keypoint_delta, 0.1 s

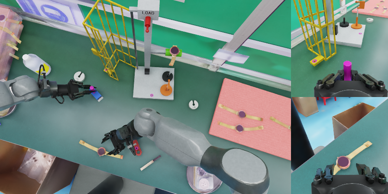R -183 958 -6, -61 72 -32, -47 -1 88, 55. L -243 935 265, 82 54 17, 20 0 -98, 17. Camera 997, 0 97 24, 100 0 0

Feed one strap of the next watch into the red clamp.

R491511494504499495500500503 L500500500497500516503500483
